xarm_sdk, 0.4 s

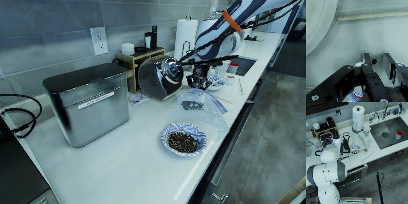R 586 53 15, 0 0 -100, -95 -30 0, 26. Camera 81 566 402, 75 -38 -54, -44 -90 1
arm.set_servo_cartesian([585.9, 53.4, 14.7, -179.8, 0.1, -72.2])
arm.set_gripper_position(246)

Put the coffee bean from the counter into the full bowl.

arm.set_servo_cartesian([584.5, 53.7, 11.1, -179.9, 0.1, -72.2])
arm.set_gripper_position(247)
